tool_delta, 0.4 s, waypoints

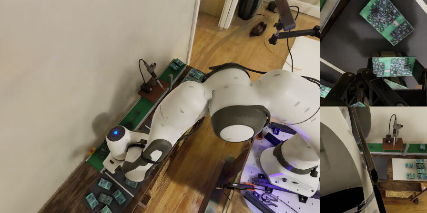R -152 965 203, 2 98 -18, 100 -1 8, 61. Camera 993, 0 86 51, 100 0 0

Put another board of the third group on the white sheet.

R521528443502500508460
